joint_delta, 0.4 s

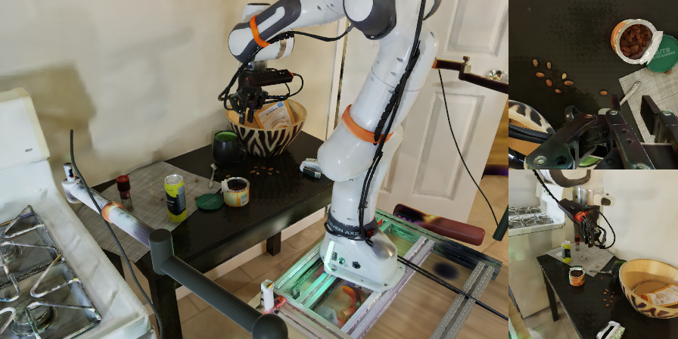R joints -3 -18 -9 -143 4 129 -2, 440 -79 262, 7 8 -99, 21 97 10, 27. Camera -426 849 859, 57 -63 -52, -74 -67 0

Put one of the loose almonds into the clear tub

R463622457393480794445491
